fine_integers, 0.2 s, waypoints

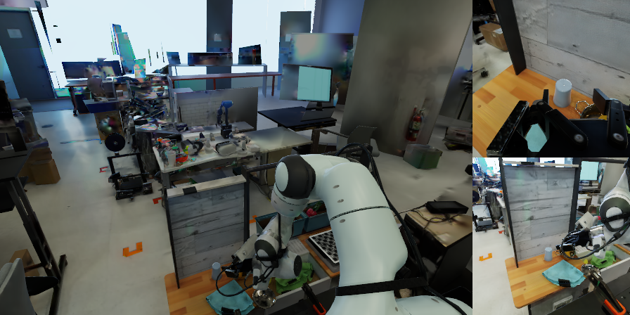R 616 92 126, 69 52 -50, 60 -80 -1, 67. Camera -129 317 997, 85 -30 -43, -33 -94 0
61646,9239,12620,-23494,-7745,-13516,6705

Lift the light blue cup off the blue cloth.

64328,11459,7782,-23774,-7330,-13665,6835
